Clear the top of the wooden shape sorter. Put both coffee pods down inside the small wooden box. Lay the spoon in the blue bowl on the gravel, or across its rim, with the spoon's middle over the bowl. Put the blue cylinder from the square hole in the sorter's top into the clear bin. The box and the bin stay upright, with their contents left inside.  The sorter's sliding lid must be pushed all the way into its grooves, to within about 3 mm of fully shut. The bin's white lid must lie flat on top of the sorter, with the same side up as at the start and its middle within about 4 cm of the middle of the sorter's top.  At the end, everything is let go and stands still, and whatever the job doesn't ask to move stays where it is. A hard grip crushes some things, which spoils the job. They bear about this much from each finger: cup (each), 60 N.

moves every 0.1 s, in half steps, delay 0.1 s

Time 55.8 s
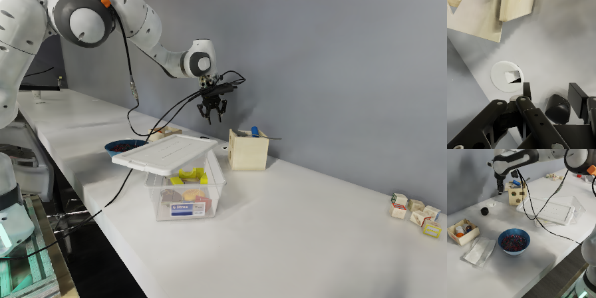C518 R494553504518597518407523471046e409471399

R560474481509516504500
R571470475511520503500
R555478483509514504500
R558478482509514504500
R563480481509514504500
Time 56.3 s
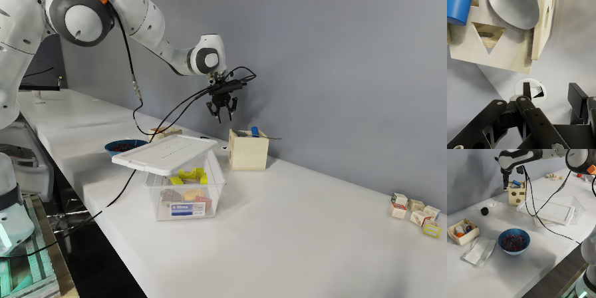C518 R505549496522596519405525482046e410472396

R572478477509516504500
R557484487508512507500
R561486487508512507500
R565488485509512509500
R571488479509514509500
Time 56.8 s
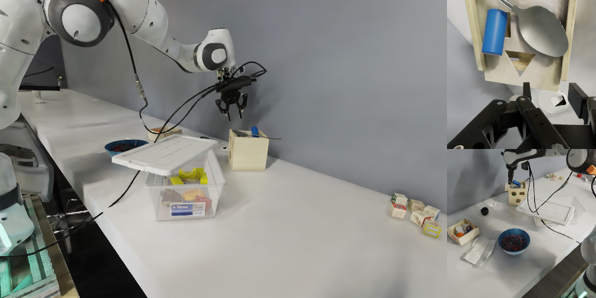C518 R516545489526595519404528491046e412472395

R559492486508512510500
R553496489508510510500
R545498495507508508500
R540498498507508508500
R537500500507506508500
